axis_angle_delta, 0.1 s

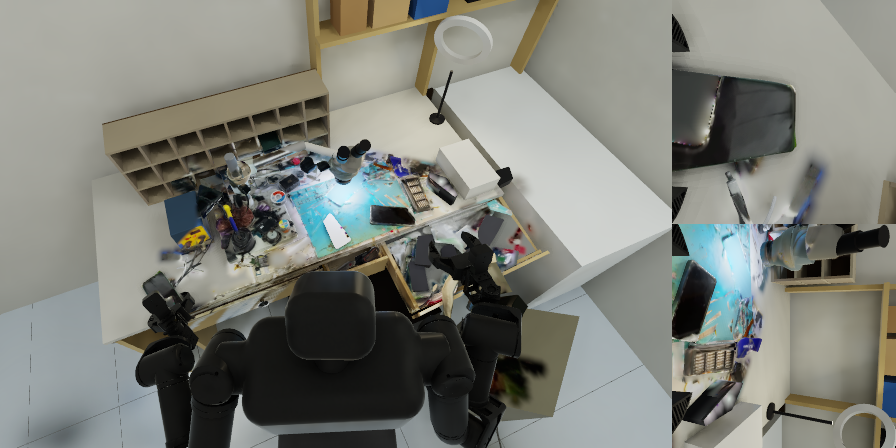R 369 -338 224, 94 24 -26, 26 -97 3, 94. L 268 538 2, 60 50 -62, 64 -76 0, 94. Camera -126 -7 1145, 51 -1 -86, -4 -100 -1

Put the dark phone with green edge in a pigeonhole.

left position: 0.2 0.1 0.0; rotation: 0.94 0.07 -0.34 0.1; gripper: 6.0
